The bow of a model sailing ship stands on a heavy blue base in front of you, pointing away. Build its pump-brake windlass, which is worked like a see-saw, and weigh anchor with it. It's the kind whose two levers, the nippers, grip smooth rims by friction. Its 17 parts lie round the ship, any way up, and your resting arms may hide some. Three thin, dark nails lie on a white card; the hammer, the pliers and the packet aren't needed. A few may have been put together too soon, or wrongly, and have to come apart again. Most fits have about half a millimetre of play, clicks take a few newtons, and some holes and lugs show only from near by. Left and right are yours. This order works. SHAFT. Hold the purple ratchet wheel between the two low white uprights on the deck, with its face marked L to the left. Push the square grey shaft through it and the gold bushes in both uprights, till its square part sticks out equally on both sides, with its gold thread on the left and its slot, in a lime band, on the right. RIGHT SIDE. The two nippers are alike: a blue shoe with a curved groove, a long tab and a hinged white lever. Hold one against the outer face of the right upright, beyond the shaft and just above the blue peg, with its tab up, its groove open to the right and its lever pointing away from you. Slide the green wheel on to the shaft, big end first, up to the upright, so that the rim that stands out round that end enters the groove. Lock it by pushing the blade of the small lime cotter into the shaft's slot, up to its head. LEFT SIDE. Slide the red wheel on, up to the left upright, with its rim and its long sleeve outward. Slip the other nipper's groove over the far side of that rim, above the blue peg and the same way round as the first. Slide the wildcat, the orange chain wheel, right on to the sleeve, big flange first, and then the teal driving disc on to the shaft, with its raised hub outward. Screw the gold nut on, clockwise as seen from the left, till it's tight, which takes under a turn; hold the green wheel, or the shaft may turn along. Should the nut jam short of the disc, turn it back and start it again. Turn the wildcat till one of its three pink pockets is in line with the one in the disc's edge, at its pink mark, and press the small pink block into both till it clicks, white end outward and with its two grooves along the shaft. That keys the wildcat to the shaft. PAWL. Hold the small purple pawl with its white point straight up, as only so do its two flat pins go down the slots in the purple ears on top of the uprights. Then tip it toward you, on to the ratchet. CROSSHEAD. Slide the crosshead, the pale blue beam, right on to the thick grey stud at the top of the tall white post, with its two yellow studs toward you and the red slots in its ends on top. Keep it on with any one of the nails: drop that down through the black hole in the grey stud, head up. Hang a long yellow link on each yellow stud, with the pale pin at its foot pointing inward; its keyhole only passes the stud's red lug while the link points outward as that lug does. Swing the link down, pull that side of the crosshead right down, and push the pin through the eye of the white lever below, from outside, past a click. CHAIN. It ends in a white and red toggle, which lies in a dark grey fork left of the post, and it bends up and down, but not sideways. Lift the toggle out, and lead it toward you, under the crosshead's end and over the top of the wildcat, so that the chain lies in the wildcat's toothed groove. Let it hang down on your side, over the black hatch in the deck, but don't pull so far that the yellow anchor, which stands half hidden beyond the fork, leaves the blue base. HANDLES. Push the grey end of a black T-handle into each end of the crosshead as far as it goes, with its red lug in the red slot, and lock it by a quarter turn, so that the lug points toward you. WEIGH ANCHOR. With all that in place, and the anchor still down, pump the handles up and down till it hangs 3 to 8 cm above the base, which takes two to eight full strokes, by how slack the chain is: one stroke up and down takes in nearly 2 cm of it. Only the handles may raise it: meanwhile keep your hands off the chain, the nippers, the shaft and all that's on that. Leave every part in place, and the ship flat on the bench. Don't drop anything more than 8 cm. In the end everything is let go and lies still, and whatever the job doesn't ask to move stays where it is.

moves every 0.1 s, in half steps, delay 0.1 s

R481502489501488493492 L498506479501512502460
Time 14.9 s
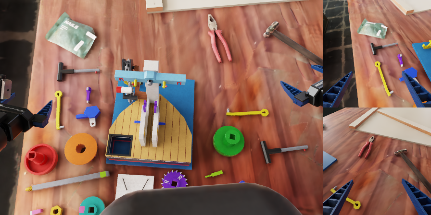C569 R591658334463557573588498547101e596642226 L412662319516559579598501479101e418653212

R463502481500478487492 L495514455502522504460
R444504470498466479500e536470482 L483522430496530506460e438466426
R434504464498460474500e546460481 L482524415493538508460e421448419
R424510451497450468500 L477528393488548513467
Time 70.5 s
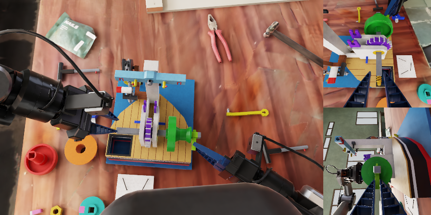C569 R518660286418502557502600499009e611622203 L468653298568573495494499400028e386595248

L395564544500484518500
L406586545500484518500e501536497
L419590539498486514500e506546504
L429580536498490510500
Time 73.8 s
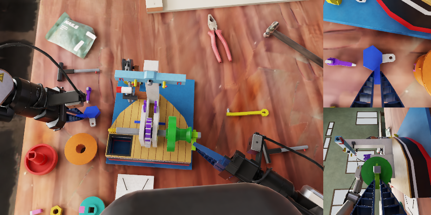C569 R518660286418502557502600499009e611622203 L437693317551586507512501401011e392609252

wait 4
L500474500
L500450500
L509430500494490496490
L521424492483478493490
L538422478471464488490
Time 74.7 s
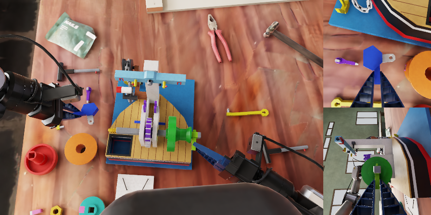C569 R518660286418502557502600499009e611622203 L438683315552585505518495402011e390605251

L552422469461454486490
L561422462455450482490
L565420460452448482490
L567420459451448482490
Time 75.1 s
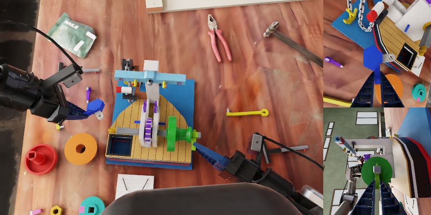C569 R518660286418502557502600499009e611622203 L449667308561579500549463421011e387598249

L570420460451448482490
L570424458449450483490
L568428457446452482490e489486483
L570432460446452482490e489492483
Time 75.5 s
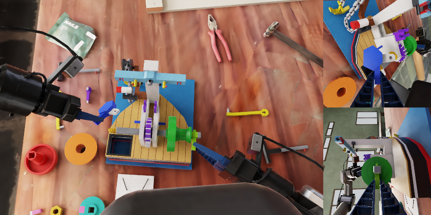C569 R518660286418502557502600499009e611622203 L463651299571570497565432467011e385592246

L569436463445452481490
L570440469445452481490
L569444476445452481490
L578454485444454479490
